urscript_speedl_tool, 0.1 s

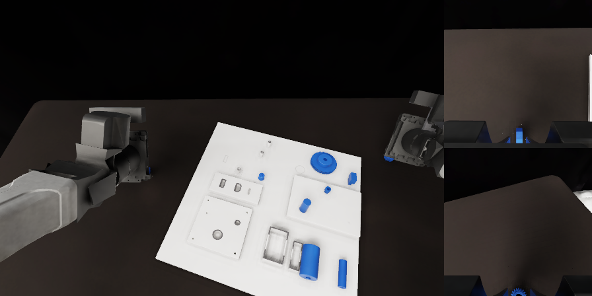R 423 532 378, 27 65 71, 93 0 -36, 29. L -186 508 322, 1 66 75, 100 0 -2, 21. Camera 559, 0 80 59, 100 1 0

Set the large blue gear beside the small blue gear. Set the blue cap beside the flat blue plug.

speedl(in_tool([0.046, 0.000, -0.074, 0.00, -0.07, 0.00]), a=5) # right
rq_move(159) # right
speedl(in_tool([0.024, 0.106, -0.018, -0.36, 0.00, 0.32]), a=5) # left
rq_move(139) # left
